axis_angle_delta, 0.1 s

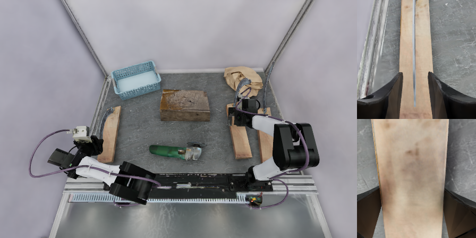R 337 -295 19, 57 -1 -82, -2 -100 0, 81. L 181 436 129, 92 5 -40, 5 -100 0, 35. Camera -113 13 855, 49 3 -87, 1 -100 -3

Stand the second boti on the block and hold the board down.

right position: 1.9 0.0 2.4; rotation: -0.03 -1.00 0.06 5.3; gripper: 4.0
left position: 0.0 0.0 0.0; gripper: 3.4
